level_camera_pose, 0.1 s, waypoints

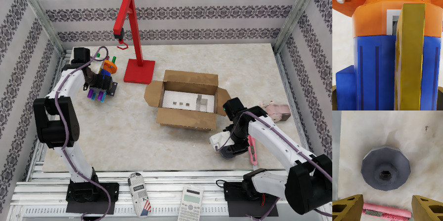R 246 879 338, 0 100 3, -27 -3 96, 48. L -324 846 627, 1 88 47, 98 9 -18, 86. Camera 956, -2 87 49, 100 2 0
R562720335500600503473497596048 L419712407501588547598509482086

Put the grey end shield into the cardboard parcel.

R562719334500600503473497596049 L417713407499592539599505491046
